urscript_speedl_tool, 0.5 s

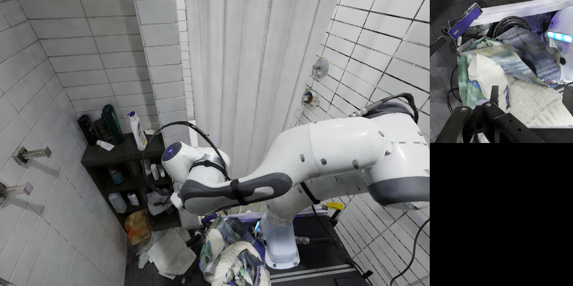R 7 690 397, 36 93 1, 93 -36 -8, 75. Camera 906, 0 65 76, 100 0 0

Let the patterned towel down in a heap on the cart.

speedl(in_tool([0.029, -0.007, -0.018, 0.03, -0.08, 0.04]), a=5)
rq_move(37)
